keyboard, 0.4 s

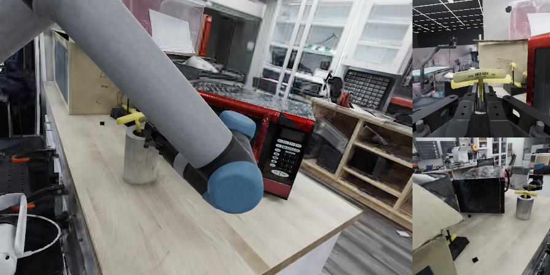R -105 248 622, -69 -12 72, 72 5 69, 8. Camera 439, 7 37 93, 98 -19 0

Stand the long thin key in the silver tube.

> d13 f1 s14 z27
